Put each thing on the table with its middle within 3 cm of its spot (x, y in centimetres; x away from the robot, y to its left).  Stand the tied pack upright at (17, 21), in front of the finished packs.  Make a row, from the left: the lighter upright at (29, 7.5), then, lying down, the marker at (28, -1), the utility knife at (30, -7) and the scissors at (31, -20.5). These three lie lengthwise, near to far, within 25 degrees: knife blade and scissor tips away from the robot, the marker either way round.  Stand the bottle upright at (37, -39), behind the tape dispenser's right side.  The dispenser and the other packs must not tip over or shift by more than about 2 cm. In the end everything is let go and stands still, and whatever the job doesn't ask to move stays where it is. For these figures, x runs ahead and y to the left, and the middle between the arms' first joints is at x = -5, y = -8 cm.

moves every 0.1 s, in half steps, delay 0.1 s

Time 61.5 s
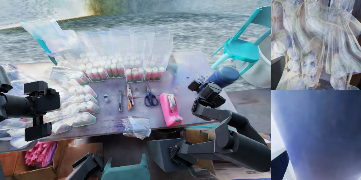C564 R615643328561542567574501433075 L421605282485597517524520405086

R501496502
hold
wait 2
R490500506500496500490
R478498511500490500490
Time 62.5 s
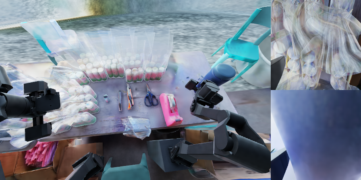C564 R610642331556542572579501439075 L421605282485597517524520405086

R473500513500488500490
R473500513498488499490
R474502512498488499490
R473502513500488500490
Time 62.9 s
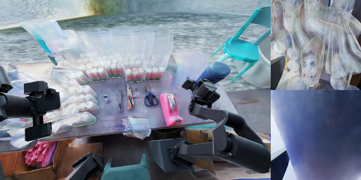C564 R605642334549542576584501446075 L421605282485597517524520405086

R473502513500488500490
R473500513500488500490
R473498513500488500490
R472500513498488499490
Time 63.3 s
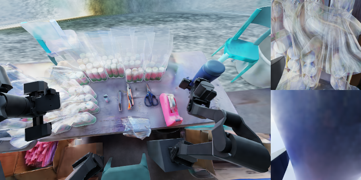C564 R600642337543541580588501453075 L421605282485597517524520405086

R473500513500488500490
R473500515500486500490
R473502513500488500490
R472502513500488500490
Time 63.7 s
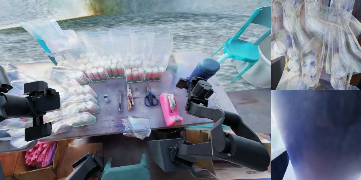C564 R594641340536541584592501460075 L421605282485597517524520405086

R472502513498488499490
R472500511498486499490
R472502511500486500490
R472502511500486500490
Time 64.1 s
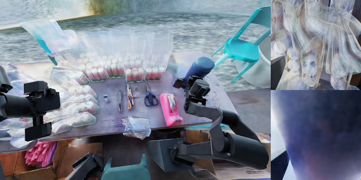C564 R589642342529542586595500468075 L421605282485597517524520405086

R472504511500486500490
R471502509500486500490
R471504507500486500490
R471504507500486500490
